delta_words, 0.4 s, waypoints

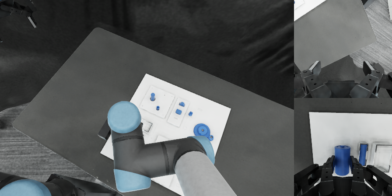R -52 723 163, 0 100 0, 44 0 90, 31. L -344 403 388, 0 100 -1, -83 -1 -56, 85. Camera 766, 0 90 43, 100 0 0

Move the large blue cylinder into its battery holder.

R right 3 up 26 away 7 close 31 L right 0 close 1
